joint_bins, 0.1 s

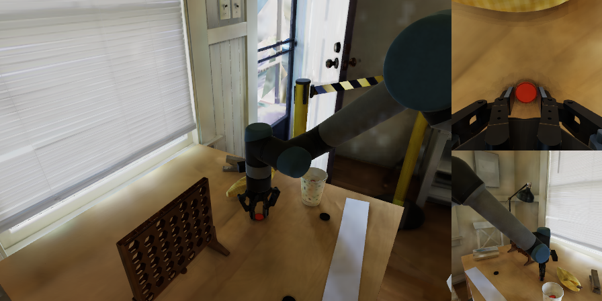R joints -206 -46 91 -135 -90 23, 666 -169 21, 0 0 -100, -75 -66 0, 32. Camera 402 486 633, 43 -77 -47, -88 -46 -6

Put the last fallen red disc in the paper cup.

128 127 129 127 128 128 0
